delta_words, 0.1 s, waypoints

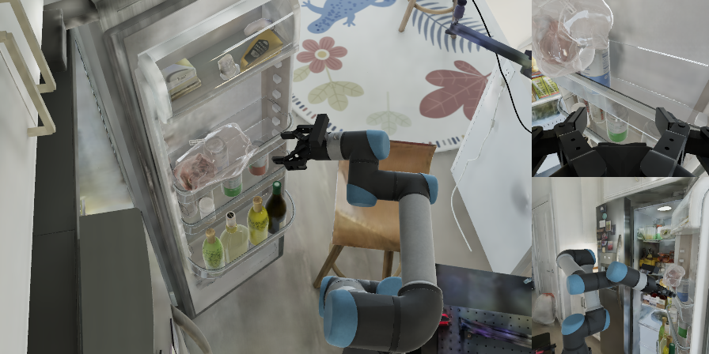R 39 1418 1026, -87 42 27, 29 -1 96, 76. Camera 2588, 0 84 55, 100 0 0

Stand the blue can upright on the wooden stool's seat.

R left 30 up 33 away 29 tipnear 1 ccw 17 tipright 2 open 1
